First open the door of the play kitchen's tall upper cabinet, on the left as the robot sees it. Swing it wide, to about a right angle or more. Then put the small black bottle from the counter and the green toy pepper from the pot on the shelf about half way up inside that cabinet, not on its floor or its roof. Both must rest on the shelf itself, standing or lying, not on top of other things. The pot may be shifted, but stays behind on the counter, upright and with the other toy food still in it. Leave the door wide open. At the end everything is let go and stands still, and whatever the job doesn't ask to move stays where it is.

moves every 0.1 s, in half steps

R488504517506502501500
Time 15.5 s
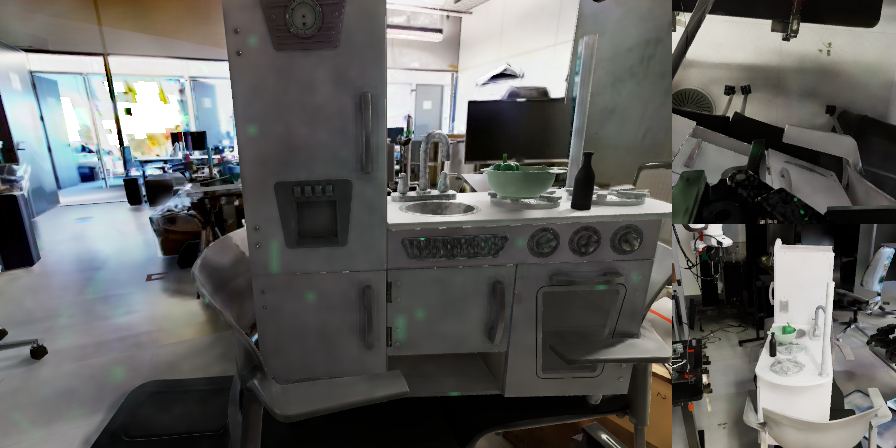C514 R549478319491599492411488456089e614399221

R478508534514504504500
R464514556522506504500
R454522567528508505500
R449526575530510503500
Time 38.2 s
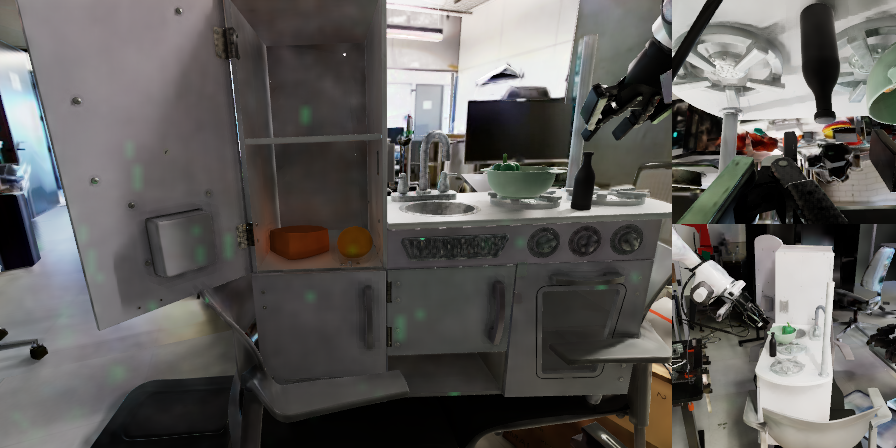C514 R618507396502570572400500502052e614407260

R500560540
R499566546
R501566548
R501554544
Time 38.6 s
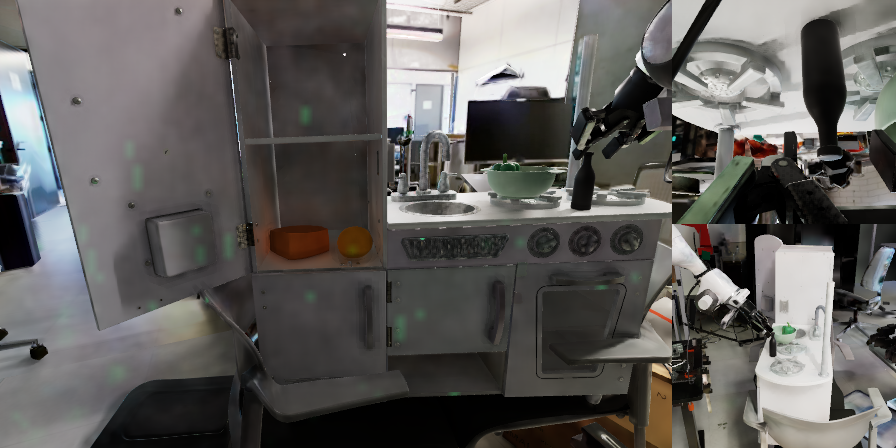C514 R618516400502570571400501502052e614411267

R502542538
R501524528
R500510520
R498502514502498502460
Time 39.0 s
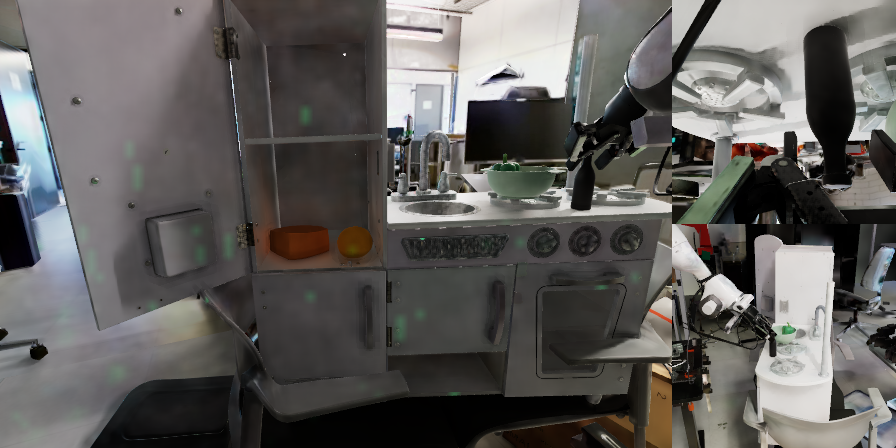C514 R618520403502570571400501502051e614414272

R499500510502498502460
R501500506500500502460
R502502504500500502461
R500502504500500502471
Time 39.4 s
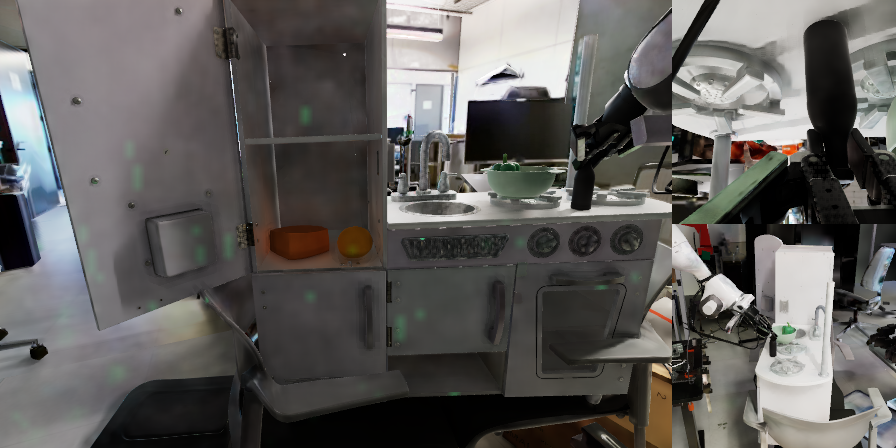C514 R618519404502569572400500502021e615414273

R498504504500500502478
R498508500498500500481
R498512496498500500483
R498510496498500500484
R498510496498500500484
R498510496
R498510496
R498510496
R498510496
R498500496
R498490496
R498466496
R498442496
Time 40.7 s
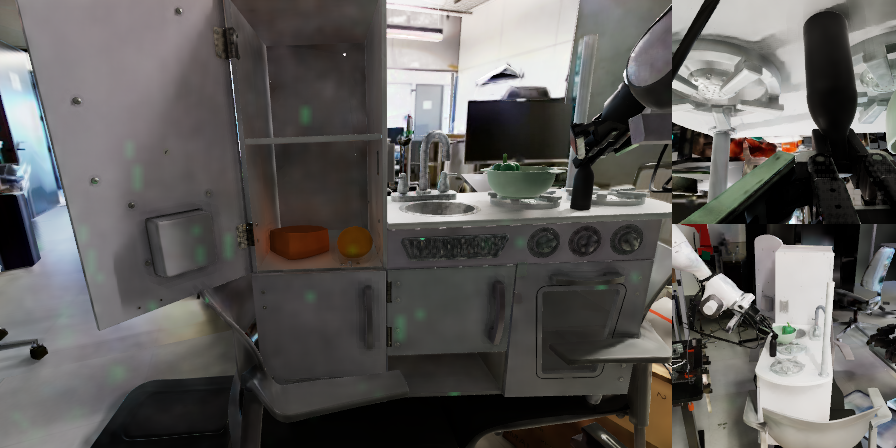C514 R618518405501569572400500502016e616414272

R498402496
R500362496
R503332494
R505322489
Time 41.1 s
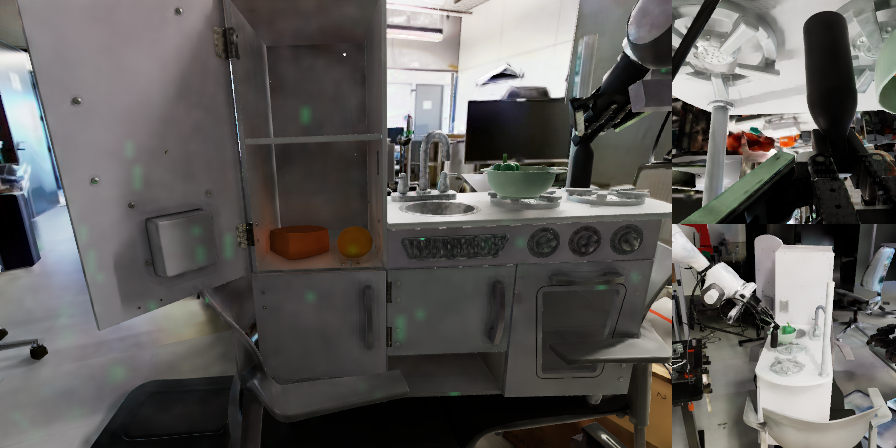C514 R617505406501570572400500502016e615410266

R506362485
R504408482
R504450484
R505472489
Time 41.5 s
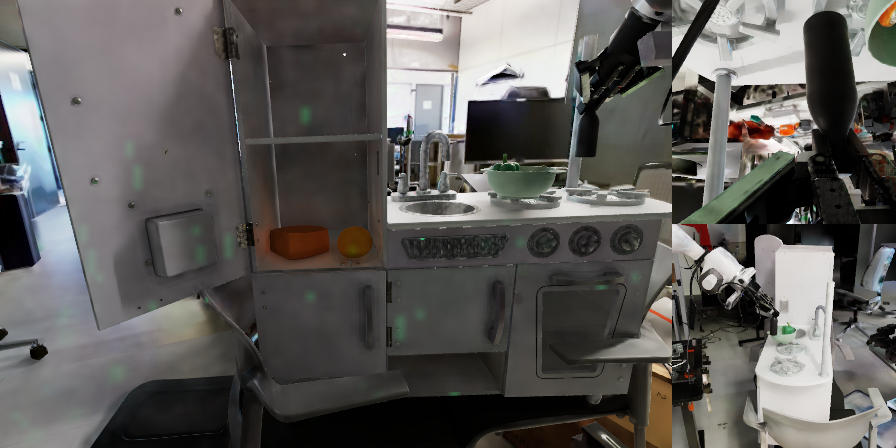C514 R617494405501570572400500501016e614406259

R505476489
R505476489
R503476490
R501478490
